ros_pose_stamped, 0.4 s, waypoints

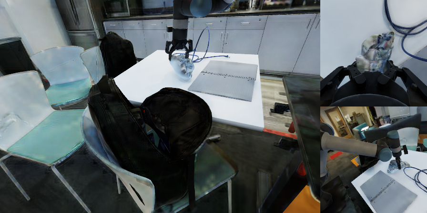R 684 -264 83, 5 4 -100, -74 -67 -7, 85. Camera 381 532 369, 40 -71 -57, -89 -44 -8
pose: {position: {x: 0.6841, y: -0.2637, z: 0.0830}, orientation: {x: -0.913, y: 0.406, z: -0.014, w: 0.031}}
gripper: {position: 0.0848}

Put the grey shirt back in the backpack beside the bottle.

pose: {position: {x: 0.6824, y: -0.2619, z: 0.0769}, orientation: {x: -0.913, y: 0.406, z: -0.013, w: 0.031}}
gripper: {position: 0.0450}
